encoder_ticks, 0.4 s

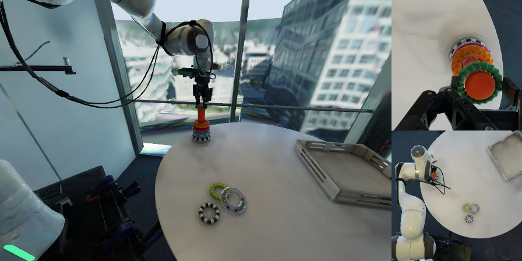R joints 2 31 7 -87 -4 114 21, 680 94 192, -5 -1 -100, 16 99 -2, 63. Camera 212 -430 424, 56 68 -47, 77 -64 -1
2075,2396,2127,1060,2003,3345,2292,63

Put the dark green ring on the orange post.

2075,2401,2127,1068,2005,3340,2291,24
